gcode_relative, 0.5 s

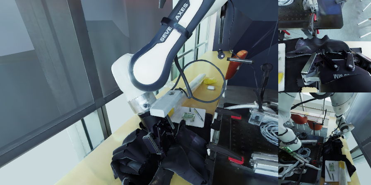R 460 249 138, -49 -1 -87, -4 100 1, 74. Camera 318 568 515, 56 -72 -41, -81 -58 -9

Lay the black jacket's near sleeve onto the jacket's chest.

G91 G1 X43.2 Y2.2 Z-15.7 A0.2 B-4.1 C-0.1 S33.8
